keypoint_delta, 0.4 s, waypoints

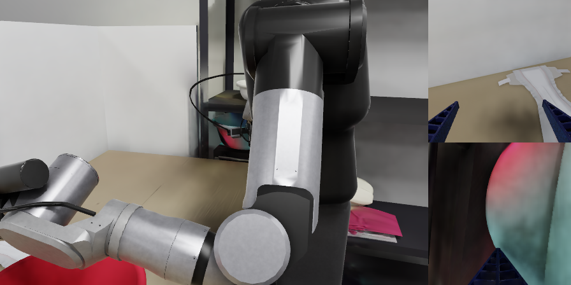R 177 446 1476, -4 62 78, 2 -78 62, 0. L -441 290 527, -84 26 47, 49 2 87, 103. Camera 520, 0 29 96, 100 0 0

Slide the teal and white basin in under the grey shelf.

R500499500499503498499495503
